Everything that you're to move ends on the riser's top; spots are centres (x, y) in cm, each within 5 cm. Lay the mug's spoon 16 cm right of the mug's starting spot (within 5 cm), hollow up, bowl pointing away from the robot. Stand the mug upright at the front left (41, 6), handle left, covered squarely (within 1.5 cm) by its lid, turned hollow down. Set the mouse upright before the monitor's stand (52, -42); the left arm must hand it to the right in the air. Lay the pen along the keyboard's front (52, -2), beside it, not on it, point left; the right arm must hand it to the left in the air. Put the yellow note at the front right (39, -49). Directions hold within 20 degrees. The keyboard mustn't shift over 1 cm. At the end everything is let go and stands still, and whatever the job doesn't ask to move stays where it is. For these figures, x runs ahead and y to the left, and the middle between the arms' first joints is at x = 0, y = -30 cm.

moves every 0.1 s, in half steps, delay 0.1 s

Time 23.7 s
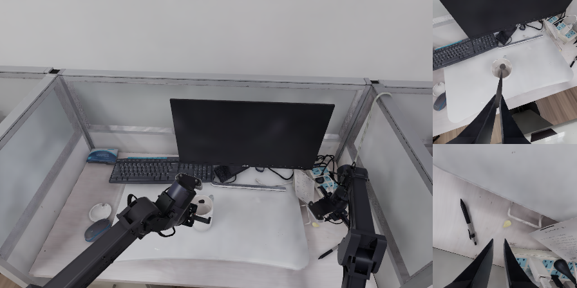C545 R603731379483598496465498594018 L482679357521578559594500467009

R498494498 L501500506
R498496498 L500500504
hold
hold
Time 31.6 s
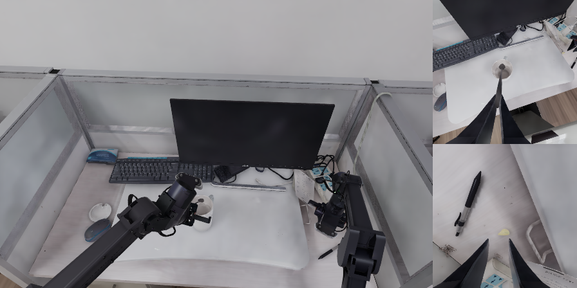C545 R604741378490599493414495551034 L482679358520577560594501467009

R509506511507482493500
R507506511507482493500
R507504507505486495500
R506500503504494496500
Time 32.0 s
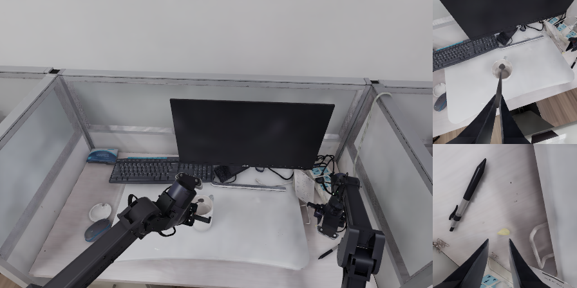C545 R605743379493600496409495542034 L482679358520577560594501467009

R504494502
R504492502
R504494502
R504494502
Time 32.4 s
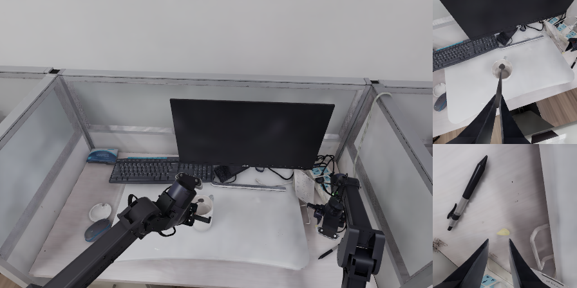C545 R605743379493600497409495541034 L482679358520577560594501467009

R504494502
R502496502
hold
hold
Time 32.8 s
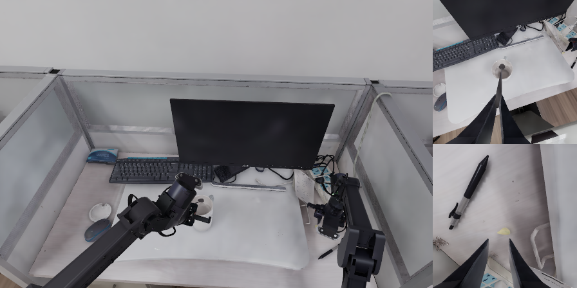C545 R605743379494600497409495541034 L482679358520577560594501467009

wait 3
R496510504500498500506
R493522509500496500506
R491528513500494500505
R493534511
R495532507
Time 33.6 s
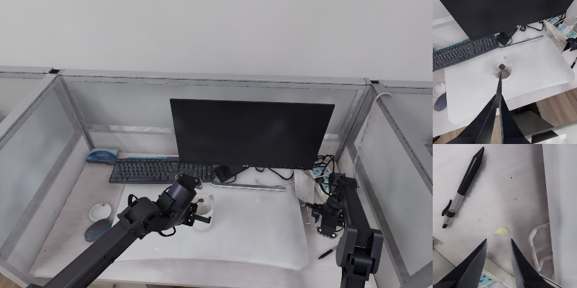C545 R604746381494600497408495539041 L482679358520577560594501467009

R498520504
R500520500
R500524498
R500524496
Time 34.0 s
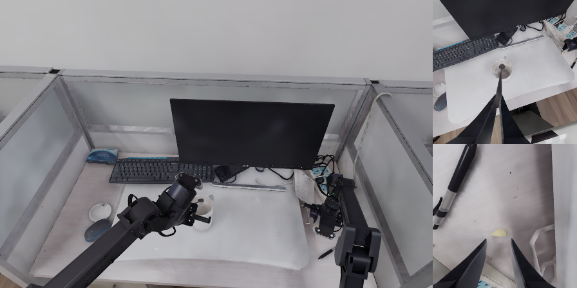C545 R604747382494600498408495538041 L482679358520577560594501467009

R498526496
R498526498
R498522498
R500518496
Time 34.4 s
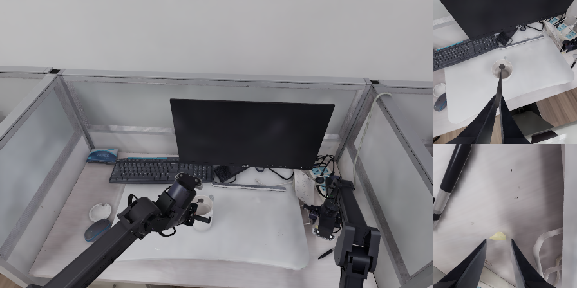C545 R603750382494600498408495538041 L482679358520577560594501467009

R500514496
R500512496
R500512496
R500512496
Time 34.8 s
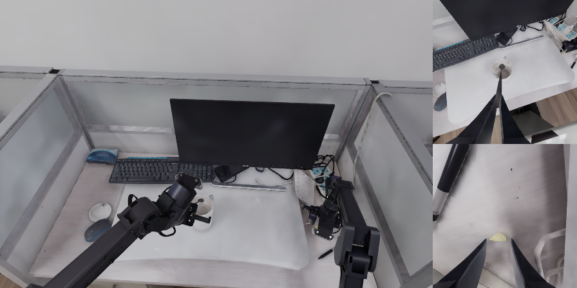C545 R603750382494600498408495538041 L482679358520577560594501467009

R500510496
R500506498
hold
hold
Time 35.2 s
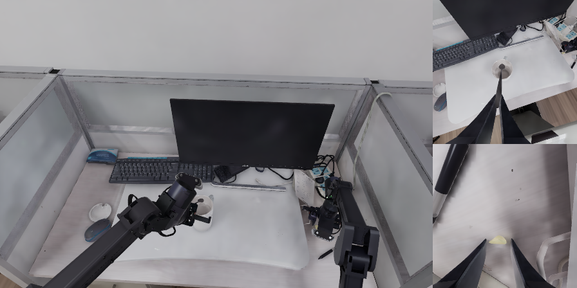C545 R603751382494600497408496538041 L482679358520577560594501467009

R502504498
R502506498
R500506500498498500492
R500506500498498500493
R500506500500500500491
R498504500500500502495
R496504502500500504488
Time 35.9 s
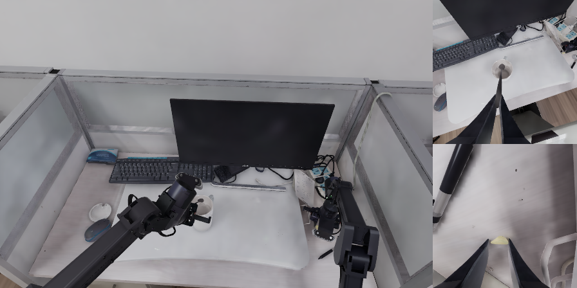C545 R604751381496600496408498538030 L482679358520577560594501467009

R494504503500500504490
R492504503500498504494
R492504503500498504495
R492504503500498504495
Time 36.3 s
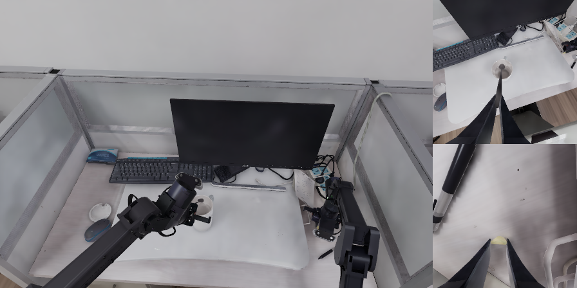C545 R605751381496600496408498538027 L482679358520577560594501467009

R492504503502500504505
R492504503
R492498503
R492494503
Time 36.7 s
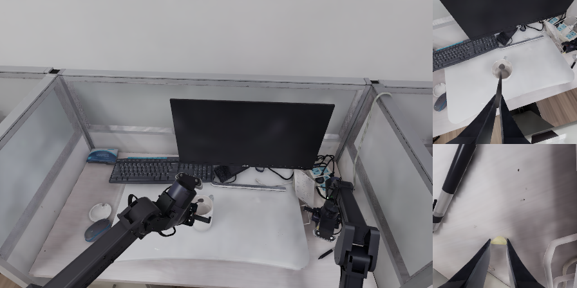C545 R605751381496600496408498538027 L482679358520577560594501467009

R492490503
R492486503
R496488500
R502488500
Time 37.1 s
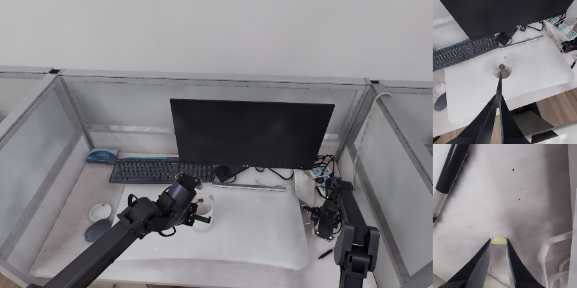C545 R603751382493600497408495538027 L482679358520577560594501467009

R506488497
R508488497
R508490497
R508490497
